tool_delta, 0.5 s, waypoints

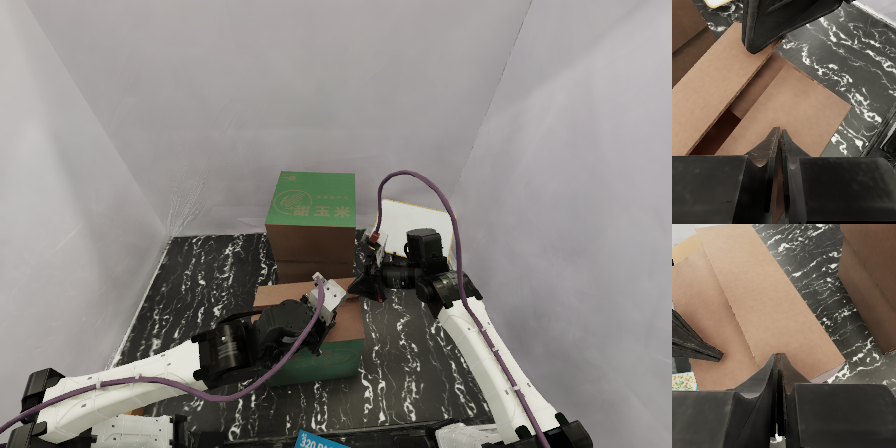R 46 565 357, -89 37 27, 37 23 90, 0. L -1 589 281, 65 44 62, 68 2 -73, 0. Camera 867, 1 71 71, 100 -1 0

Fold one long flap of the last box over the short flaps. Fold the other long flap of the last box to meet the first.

R482492499489494484500 L502495503500497499500
